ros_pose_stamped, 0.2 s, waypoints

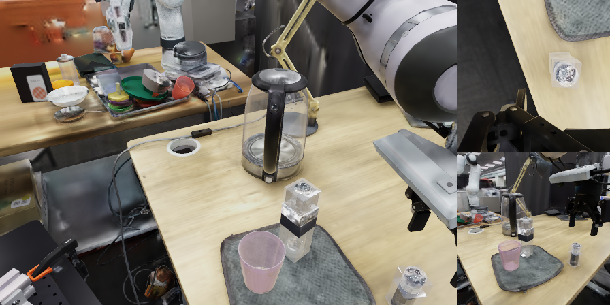R 510 -420 136, -1 -1 -100, 62 79 -2, 88. Camera 106 -415 511, 59 57 -57, 69 -72 0
pose: {position: {x: 0.5095, y: -0.4196, z: 0.1360}, orientation: {x: -0.326, y: -0.945, z: 0.008, w: 0.004}}
gripper: {position: 0.0881}

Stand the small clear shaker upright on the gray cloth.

pose: {position: {x: 0.5205, y: -0.4166, z: 0.1284}, orientation: {x: -0.341, y: -0.940, z: 0.000, w: 0.002}}
gripper: {position: 0.0886}
